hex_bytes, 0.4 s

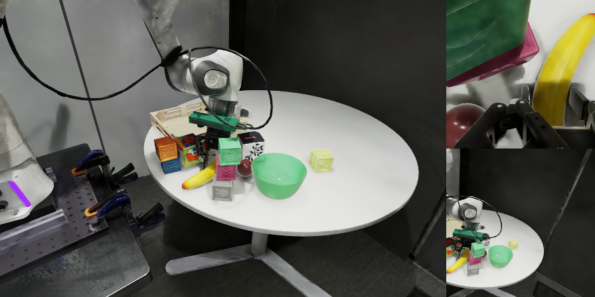R -29 498 677, -14 94 -30, -93 -2 36, 52. Camera 521, 0 53 85, 100 0 0

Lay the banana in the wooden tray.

80080080080080080067F
